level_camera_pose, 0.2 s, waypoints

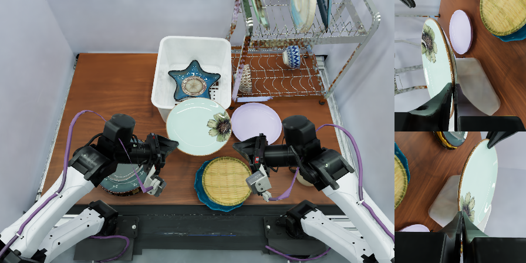R 116 709 334, -88 45 14, -39 -87 31, 0. L -62 727 346, 87 47 14, -41 86 -32, 5. Camera 971, 1 88 48, 100 -1 0
R529677333412545514461413531000 L485682336587547514459586468005

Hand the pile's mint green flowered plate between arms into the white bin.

R528679335412546514460414532047 L485682336587547514459585468000
